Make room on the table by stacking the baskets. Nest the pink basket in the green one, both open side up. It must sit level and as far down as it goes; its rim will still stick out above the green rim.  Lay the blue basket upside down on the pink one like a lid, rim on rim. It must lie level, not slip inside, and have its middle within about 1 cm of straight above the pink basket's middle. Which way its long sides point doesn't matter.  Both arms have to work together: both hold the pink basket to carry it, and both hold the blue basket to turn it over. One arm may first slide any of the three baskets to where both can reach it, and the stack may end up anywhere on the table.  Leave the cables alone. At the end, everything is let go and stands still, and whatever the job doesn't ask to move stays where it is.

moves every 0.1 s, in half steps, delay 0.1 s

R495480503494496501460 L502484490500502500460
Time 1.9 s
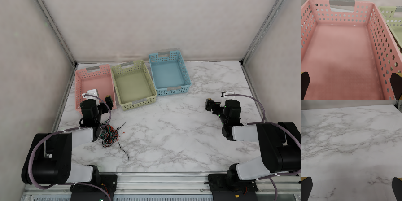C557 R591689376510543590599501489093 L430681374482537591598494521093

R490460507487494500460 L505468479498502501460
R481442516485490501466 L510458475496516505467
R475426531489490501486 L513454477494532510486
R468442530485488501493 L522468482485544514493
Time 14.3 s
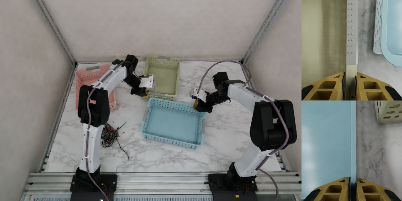C557 R555690364441580510523505597006 L496689386556583498485508401010

R501502497497500495496 L511498499
R503502496 L509498500
R507502496 L507498501
R507502496 L506498499
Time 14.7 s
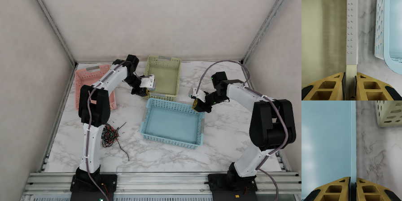C557 R554690364441581509522505597005 L497689386556583498484508402010

R507502496 L504498500
R505502497 L504498500
R505502497
R505502497
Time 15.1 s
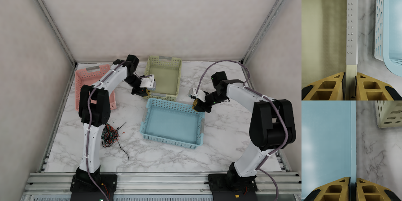C557 R554690364442581509522505597006 L497689386557582497484508402010

R505502497
R505502497
R505502497
R505502497
R505502497
R503502496
R503502496
R503502496
R503502496
R503502496
hold
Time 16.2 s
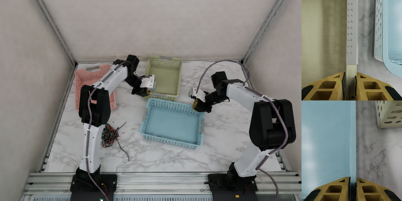C557 R554690364442581509522506597006 L497689385557582497483508402010

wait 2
R499500498500500500532 L500500500500500500527
R500500500500500500532 L500500500500500500527
R494496501500498504522 L498502501500500500520
R487490505503498510500 L495504503
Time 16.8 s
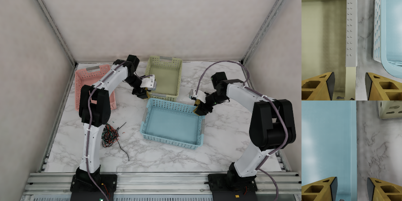C557 R556691363447584507523506597036 L498689385558581496483508402035

R485490506503498510500 L493504504
R487490505503498510500 L492504502
R488490506503498510500 L492504502
R488492506503498510500 L492504502
R489470505504498507500 L492480502
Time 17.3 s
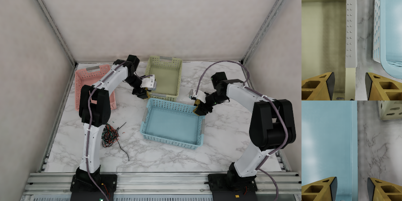C557 R556691363446584507523507597036 L498689385558581496483508402035

R492448506503498505500 L492458502
R488418506505498504500 L487426505502492504500
R483396506506498504500 L479406499501486502500
R477406498505496506500 L469420491497470499500
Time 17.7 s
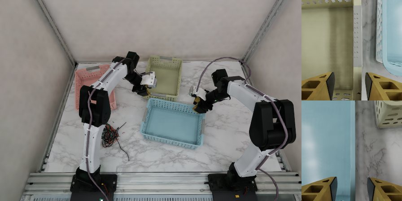C557 R554686364443582507523507597036 L499683387559581498483510402035

R472420490505492506500 L462426488498458496500
R464436487504492507500 L452422493504446495500
R461444489505492509500 L449420510512442494500
R451448492506492508500 L444428522516438492500
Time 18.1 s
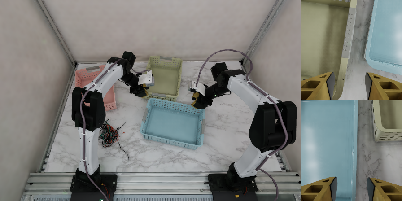C557 R550677364441581506519507598036 L495679382559580502500503400035

R444452495507492510500 L437438526518438491500
R434456498509494509500 L428446526517438494500
R428458499510494511500 L422446527519436493500
R420462505510496511500 L414446529521436493500
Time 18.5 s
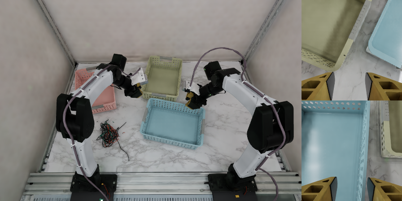C557 R541674362438579502512507599036 L486676381559579519527502404035

R413462514513496511500 L406448526521436493500
R405466520514498513500 L401450526521440493500
R401474522514498513500 L398452525521442493500
R422484524510502511500 L420454523521454496500
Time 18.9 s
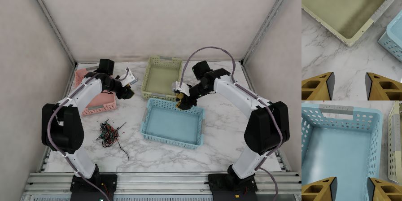C557 R528671359436577499506506600036 L473675381553577535553503415035

R423486526509502509500 L419456522521456496500
R418484529510502511500 L415458519521456498500
R418482529512500510500 L415460514520458499500
R412486525512500510500 L409458515520456499500
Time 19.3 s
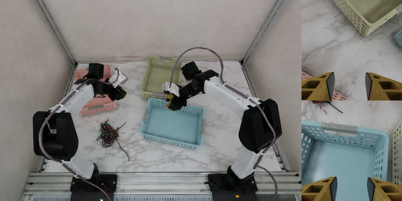C557 R517672359433575498503506600036 L462675381547575546569502427035

R409488524512502510500 L406458515521456498500
R413488527514502509500 L405462513520458499500
R408488527514502509500 L402464510521456501500
R406488531515502508500 L401462513521456501500
